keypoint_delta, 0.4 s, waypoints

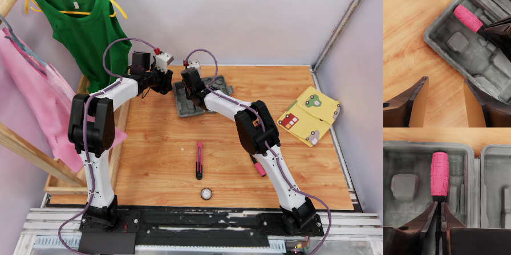R -14 812 675, -15 55 82, 98 -3 19, 7. L -120 750 656, 51 59 63, 79 -2 -62, 41. Camera 854, -2 86 51, 100 2 0

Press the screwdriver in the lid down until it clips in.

R500475502497489507497490507 L501500500502500497495501502
